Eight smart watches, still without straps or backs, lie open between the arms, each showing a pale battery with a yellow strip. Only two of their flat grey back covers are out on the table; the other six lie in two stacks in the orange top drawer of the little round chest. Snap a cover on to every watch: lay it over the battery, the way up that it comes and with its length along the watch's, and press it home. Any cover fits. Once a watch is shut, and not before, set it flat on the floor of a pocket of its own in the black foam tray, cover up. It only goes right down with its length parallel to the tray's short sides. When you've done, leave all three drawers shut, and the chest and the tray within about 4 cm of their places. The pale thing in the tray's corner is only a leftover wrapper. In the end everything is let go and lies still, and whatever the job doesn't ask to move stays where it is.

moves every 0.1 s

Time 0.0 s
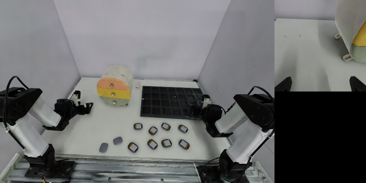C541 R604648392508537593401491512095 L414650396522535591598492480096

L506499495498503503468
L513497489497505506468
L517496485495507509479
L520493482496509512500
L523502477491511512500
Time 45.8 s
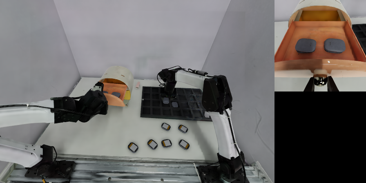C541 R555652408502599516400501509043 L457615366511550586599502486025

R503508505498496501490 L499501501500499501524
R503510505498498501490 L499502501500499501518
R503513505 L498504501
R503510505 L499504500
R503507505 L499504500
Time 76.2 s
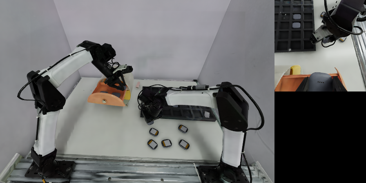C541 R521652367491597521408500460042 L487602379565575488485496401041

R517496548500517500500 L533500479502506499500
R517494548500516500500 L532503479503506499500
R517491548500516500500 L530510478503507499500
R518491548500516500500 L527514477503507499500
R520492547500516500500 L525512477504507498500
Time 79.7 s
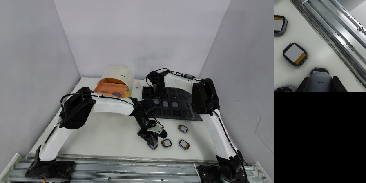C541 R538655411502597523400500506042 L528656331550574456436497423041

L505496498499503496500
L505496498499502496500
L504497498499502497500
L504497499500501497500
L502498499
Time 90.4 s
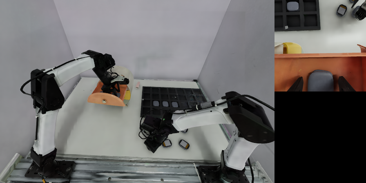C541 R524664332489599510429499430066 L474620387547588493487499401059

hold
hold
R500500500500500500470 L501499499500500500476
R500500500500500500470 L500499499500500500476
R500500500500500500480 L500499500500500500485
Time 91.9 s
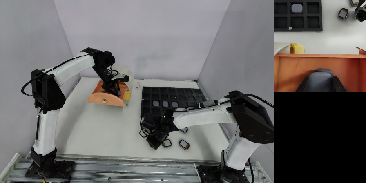C541 R525662333491599509428500431043 L475617388548588495490500401040

R532461541501522502504 L513459499499487487500
R535473539501521500500 L513454499501488485500
R536484535500519499490 L525454494504491487500
R534487536501518499490 L535456489505493490500
R533487539502518501504 L545460483505496492500
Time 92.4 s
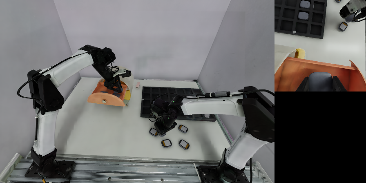C541 R538655349494599511413500451043 L481610386554584498504495400040

R524486529502514501500 L536468487505497494500
R523487529502513501490 L532483489504496496500
R524487530502513501490 L530496491503495498500
R529489537503515501504 L535502490503494499500
R525490531502512501500 L529502492503495499500
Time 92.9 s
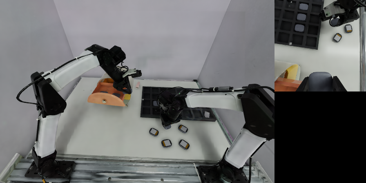C541 R546654359495599512406500465043 L493606379556583501506497400040

R524492530502512501500 L531507489503496499500
R524492531501511500490 L529513490503495499500
R528493536501514500490 L531519489503494499500
R524495530501512500504 L525511493504495497500
R525495528500511499500 L528506490505495495500
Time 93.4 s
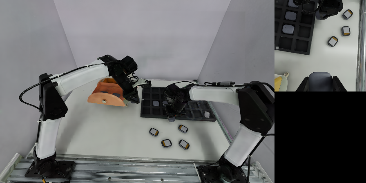C541 R557653371497599514402499482043 L504616369551586500507495400040

R526493528500511499500 L528505490506495494500
R530491535500514500490 L530508487506495494500
R527492528500512500490 L523499492506495493500
R527496526500512499504 L527496490507496492500
R525500525499511499500 L529496490507495492500
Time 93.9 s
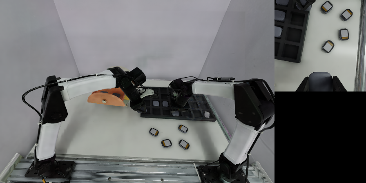C541 R565652382498599515400499496043 L513625362550587501510495401040

R529501530499513499500 L531502487507495492500
R526500525500512499490 L525498493506495493500
R519501515500508500490 L528501490505496493500
R509503505500504500504 L531503491505495493500
R505506503 L535511488504495494500
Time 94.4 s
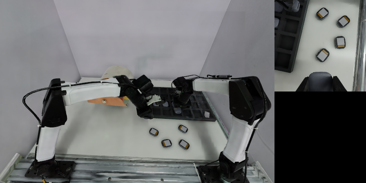C541 R571654388500599514400499504043 L522628355553585505513498401040

R504506503 L527514492503495496500
R504505502 L529519488503496498500
R504503502500503500490 L530519488503495497500
R504502501 L535519486503495497500
R504502501500503500504 L529512493503495496500
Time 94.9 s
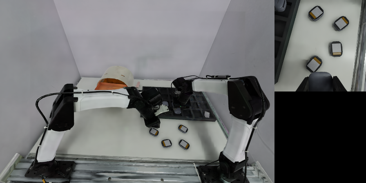C541 R571655389500599514400499504043 L530639347550587506515498401040

R504501501 L532509491503496495500
R504501501 L536503491504495493500
R503501500500502500490 L543503488505495492500
R503501500 L535501493504495492500
R503500500500501499504 L531504492504496493500
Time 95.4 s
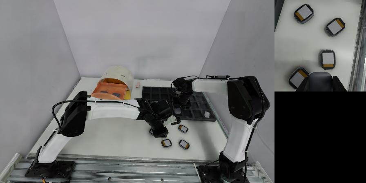C541 R571655389500599514400499505043 L539647340549587507517499401040

R502500501 L527503495503496493500
L528502497504496492500
L527501499504496492500
L525499500504497493500
R501499501500500500490 L523495501504497493500
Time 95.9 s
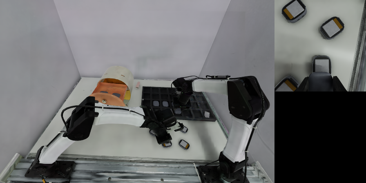C541 R572655389500599514400499506043 L543654336548587509519499402040

R501499501500500500504 L523492500503498492500
L518490502503498493500
L516491504503498493500
L514493506503498493500
R499499500500499500490 L514495506503499493500
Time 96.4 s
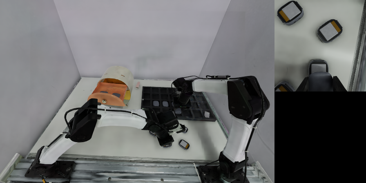C541 R572655389500599514400500507043 L546656334549587509520499402040

L513498506503499493500
R499499500500500500504 L511499505503499494500
L509498505503499495500
L507499504503499496500
L505500504502499497500
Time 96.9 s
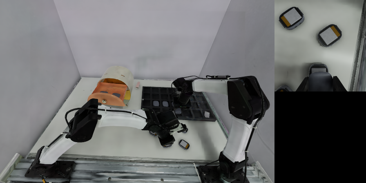C541 R572655389500599514400500507043 L547655335552585510520499402040

L505500504502499497500
L505500504502499497500
L504500503502499497500
L503500503
L502499502
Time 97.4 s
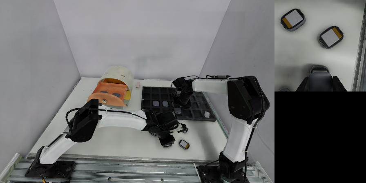C541 R572655389500599515400499507043 L548656336553584512521500402040

L502497501
L501497500
L500498500
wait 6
R501500500500500500490
R501503500500500500504 L501504499500501500500
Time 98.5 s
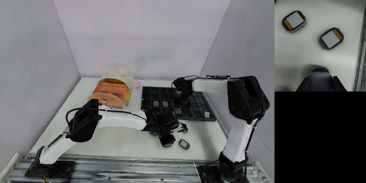C541 R572655389501599514400500507043 L549656336554583512521501402040

R501507499 L503509498500502500500
R500510498 L502514498
R500513499 L502518498
R500515499 L501521498
R501515499 L501522498
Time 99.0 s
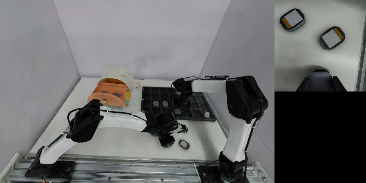C541 R572657389501599514400500507043 L549658336554583512521501402040

R500514499 L502518498
R500512499 L502514499
R500510499 L501514498500502501500
R501509499 L499515498
R501507499 L494522497499502505500
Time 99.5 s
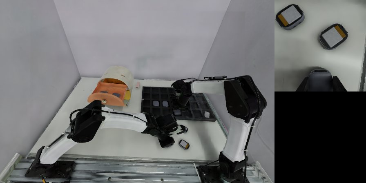C541 R572659389501599514400500507043 L549661336554583512521501402040

R500507498 L490528496498502507500
R500507497 L489528496498502507500
R501507497 L487528496498502508500
R501505498 L485529495498502509500
R500502500 L483531495498502510500
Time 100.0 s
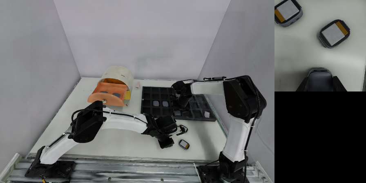C541 R572661388501599514400500507043 L548663336553584512521501402040

L481533495498502511500
L480535494498501512500
L478538494497502512500
R501500499500499500490 L477539493497502513500
R501500499500499500504 L477539494497502513500
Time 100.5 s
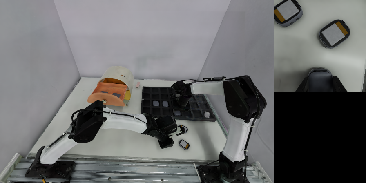C541 R572661389500599515400500507043 L548663336553584512521501402040

L477539493497502513500
L477539494497502513500
R499498501 L477539493497502513500
L477540493497502513500
L477540493497502513500
L477538494498501513500
L477538494498501513500
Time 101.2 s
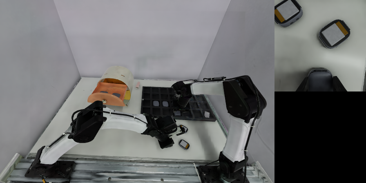C541 R572661388501599514400500506043 L549663336553584512521501402040

L477538494498501513500
L477538494497501513500
L478538494497502513500
L478538494497502513500
L478538494497502513500
L478538494497501513500
L478538494497501513500
L478538494498501513500
L477538495497501513500
L477538495497501513500
L478538494497502513500
L478538494497502513500
L478537494497502513500
L478538494497501513500
R500499501500501500514 L485524496499501508500
R500499501500501500505 L493511498500500504500
L499499500500500500500
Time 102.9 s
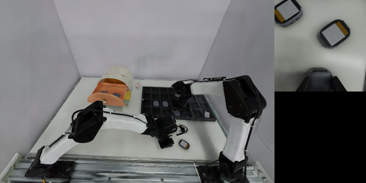C541 R572661388500599514400499506052 L549663336553584512521501402040

R502499500500501499495 L498501500500500501525
R502499500 L498501500500500501525
R501495500 L497495500500500501518
R501491500 L500486500
R501481499 L501472501
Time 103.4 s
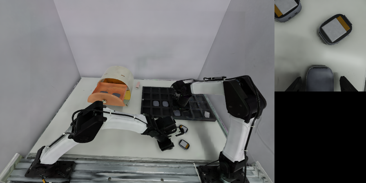C541 R572660389500599515400499506048 L547665335550586511521500402064

R501473497 L503459501
R499474491499496500500 L496446506501500496500
R497479486499492500500 L491436511502500493500
R496488480498488499500 L481432514502500492500
R498496482497489499500 L485439513502501492500
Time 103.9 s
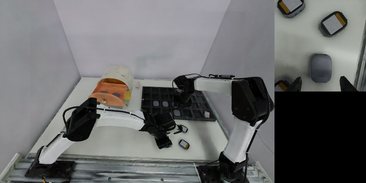C541 R572650389499598518400499502048 L542656336548587511521501402064

R495503479496487499519 L482442518502501492500
R493507477495485499519 L479449519502501492500
R490507474495483499512 L471453518501502494500
R490505479496486500500 L479456514502502493500
R490504479497486501500 L482449516502503491500
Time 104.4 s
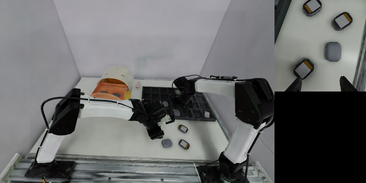C541 R570650385499599517401501488066 L532646342550586513523501403064

R490505479497485501500 L480450516502504492500
R489507476497483501500 L474450518501504493500
R489506481497486501500 L480455516502503493500
R488506483498486502500 L479454517502504493500
R488505483498485502500 L478455516501505494500
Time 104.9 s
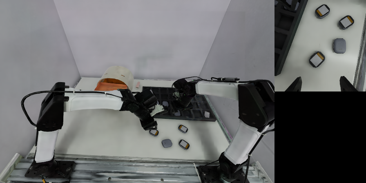C541 R568651380498599515403502476066 L524637349552584513523501403064

R487506480498483502500 L473455519501505495500
R488505483498486502500 L477459516501504495500
R488505484499485502500 L478457517501505495500
R488505483499485502500 L478455515501506495500
R487506480498483502500 L475452519501506495500
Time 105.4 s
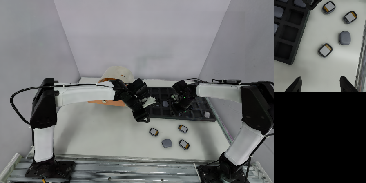C541 R566651376496599514408502461066 L514631356551586510521499402064

R488504483498486502500 L482451518502505494500
R488505484498486503500 L483444518503505492494
R489506482498485502500 L482442517503506492494
R488506479498483502500 L477441519503506493495
R488505482498486502500 L481447516503505493500
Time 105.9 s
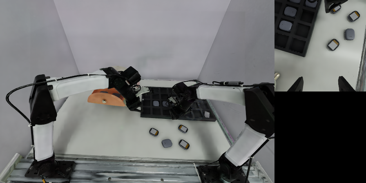C541 R564652371494599513415502447066 L506622366551585509520499402059

R488504483499485503500 L479448514503504493500
R488505482498485502500 L477449511503504493500
R488506479498483502500 L473445514503504493500
R489505482498486502500 L478448513503503492500
R489506482498486502500 L475449512504503492500
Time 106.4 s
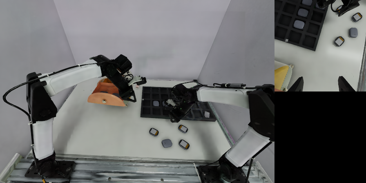C541 R561651367493599513423502436066 L497613374552585510521499402058

R489506482498485502500 L473453509503504493500
R488506479497483502500 L468450510503504493500
R489506481497486502500 L475452509504504493500
R490505481497486502500 L472458508503505493500
R490506480497485502500 L469467505502507494500
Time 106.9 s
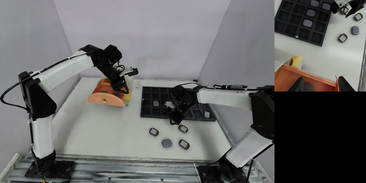C541 R559651364491599512432502427066 L488605380554584511521499402058

R489507477497483502500 L462470508502507494500
R490507480497486502500 L470472507503506494500
R490507480497485502500 L471478505503508494500
R490507480497485502500 L472483503503511495500
R489507477497483502500 L465487505503513495500
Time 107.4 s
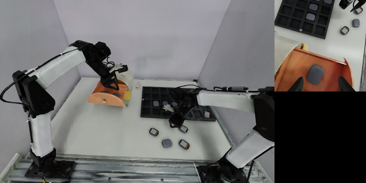C541 R556652359490599509445502417066 L473603386554584507517497402058

R490506480497486502500 L472487505503510495500
R490506480497485502500 L476498505503512495500
R490506479497484502500 L482508503503514496500
R490507476497483502500 L482516503502515496500
R488507473497480502500 L493521500500516498500
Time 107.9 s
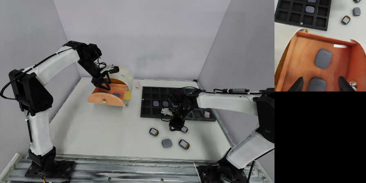C541 R553652354489599508459502409066 L462608389554584503507499400058

R486507471497477502500 L507519498501516499500
R485507469496475502500 L522517493501518500500
R485507468496474501500 L527515490501518500500
R487507468496474501500 L529515490502518501500
R488507467496474501500 L527514493503517501500
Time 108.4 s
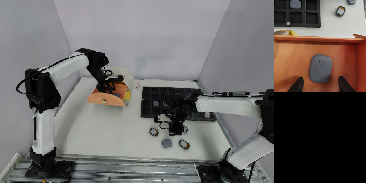C541 R548653347487599505485503401066 L469619387550586490489495401058

R489507466495474501500 L521507497504512500500
R490507465495474500500 L516500499504507499500
R490512465495474500500 L509495501504504498500
R492516464495474499500 L507496502503502498500
R496516470494480499500 L505495502503502498500
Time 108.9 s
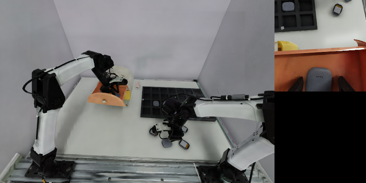C541 R544654338487599501513503401066 L473622386548587488482497402058

R497518479495487500500 L505496502502502498500
R498520487495493501500 L504496501
R500524488495496500500 L504496501
R500524488495496500500 L504496501
R499523489495497500500 L504496501
